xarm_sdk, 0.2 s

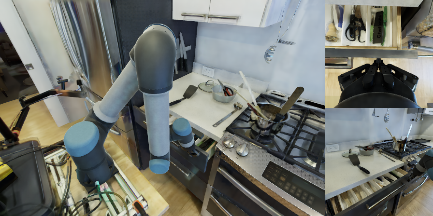R 439 -180 -88, 34 0 -94, 1 -100 0, 1. Camera -62 -504 641, 55 60 -58, 72 -69 -3
arm.set_servo_cartesian([439.3, -180.1, -87.7, 179.8, -20.0, 0.6])
arm.set_gripper_position(12)

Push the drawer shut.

arm.set_servo_cartesian([450.9, -180.4, -90.0, 179.8, -21.2, 0.6])
arm.set_gripper_position(4)
